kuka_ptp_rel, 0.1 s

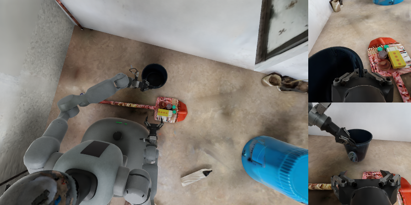R joints -110 74 29 123 10 -17 1, 306 -213 249, 81 13 -58, 16 -99 0, 97. L joints 19 -76 34 -59 -6 12 41, 514 -150 187, 14 -70 -70, -99 -3 -16, 8. Camera 314 -207 1484, 7 2 -100, 25 -97 0

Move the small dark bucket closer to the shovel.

L: PTP_REL {A1 -0.52, A2 -2.21, A3 0.56, A4 2.90, A5 0.20, A6 -1.03, A7 -0.22}
L: GRIP(0.0)
